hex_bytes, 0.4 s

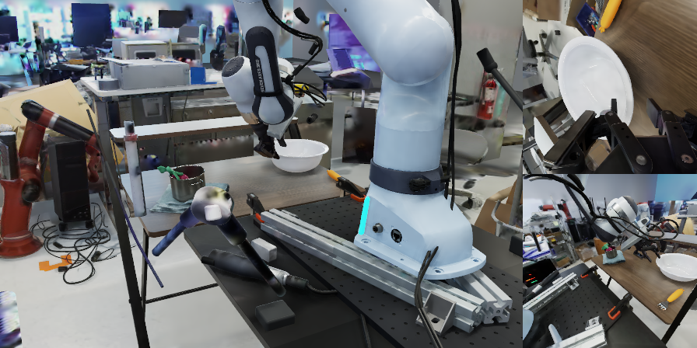R 54 402 1349, 37 78 50, -46 62 -63, 44. Camera 493, 0 33 94, 100 0 0

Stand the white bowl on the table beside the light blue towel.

7FA7FF8F67FD8067FA807
